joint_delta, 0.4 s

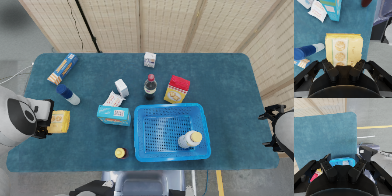R joints -8 -24 -13 -142 -6 119 26, 385 -406 299, 0 0 -100, -100 -3 0, 84. L joints -113 25 138 -156 -24 134 81, 340 420 186, 0 -2 -100, -99 -16 0, 78. Camera 245 10 848, 36 2 -93, 11 -99 2

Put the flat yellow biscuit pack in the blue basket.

R500500500500500500500501 L433587473473440456452460
